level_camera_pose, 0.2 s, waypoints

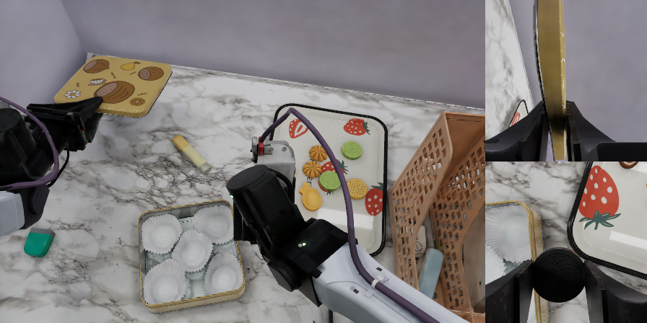R 25 628 291, -13 67 73, 99 8 10, 45. L -278 562 483, 17 20 96, 2 -98 20, 12. Camera 752, 0 84 54, 100 0 0
R506657323487567573599508510045 L430640371517520596502402520012

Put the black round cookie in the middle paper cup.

R497655318483568571598508516034 L430640371517520596502402520000
